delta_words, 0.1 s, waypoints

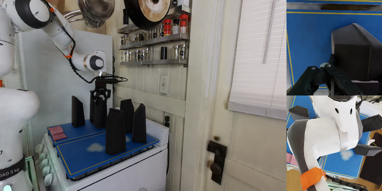R -284 237 989, -1 100 -1, -77 -1 -64, 60. Camera 444, 0 17 99, 100 -3 0

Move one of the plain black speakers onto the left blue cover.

R right 7 down 3 near 1 tipaway 1 close 40
